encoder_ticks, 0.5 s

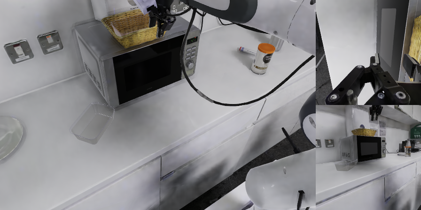R joints -27 -17 30 -102 7 104 94, 534 79 376, 28 -3 -96, 96 -2 28, 44. Camera -54 444 741, 59 -38 -71, -53 -85 0
1746,1850,2386,884,2123,3229,3118,44

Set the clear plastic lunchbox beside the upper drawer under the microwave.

1753,1841,2372,872,2144,3231,3092,44
